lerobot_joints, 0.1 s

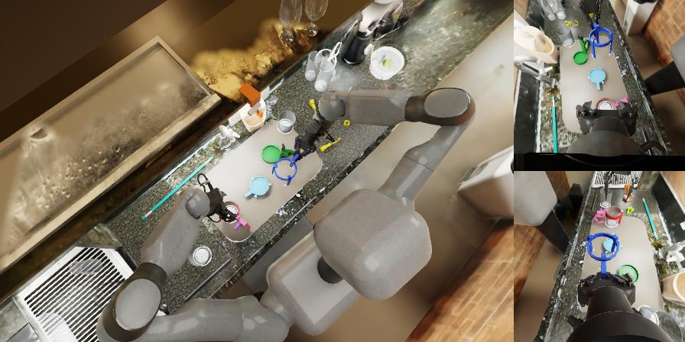R joints 89 33 -148 109 53 7 -53, 347 -239 111, -10 48 -87, 98 19 0, 12. L joints -76 -57 121 -116 -71 16 36, 353 88 144, -6 -38 -92, -99 14 1, 89. Camera 132 133 1272, 23 -18 -96, -62 -79 0
{"right_j1.pos": 88.8, "right_j2.pos": 33.1, "right_j3.pos": -147.6, "right_j4.pos": 109.0, "right_j5.pos": 52.7, "right_j6.pos": 7.5, "right_j7.pos": -53.4, "right_grip.pos": 13, "left_j1.pos": -76.3, "left_j2.pos": -56.5, "left_j3.pos": 121.1, "left_j4.pos": -116.3, "left_j5.pos": -71.3, "left_j6.pos": 16.0, "left_j7.pos": 35.9, "left_grip.pos": 99}

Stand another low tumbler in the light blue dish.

{"right_j1.pos": 90.0, "right_j2.pos": 31.5, "right_j3.pos": -147.9, "right_j4.pos": 109.2, "right_j5.pos": 51.7, "right_j6.pos": 6.4, "right_j7.pos": -54.4, "right_grip.pos": 0, "left_j1.pos": -77.0, "left_j2.pos": -56.0, "left_j3.pos": 121.5, "left_j4.pos": -116.3, "left_j5.pos": -70.6, "left_j6.pos": 15.5, "left_j7.pos": 36.9, "left_grip.pos": 100}
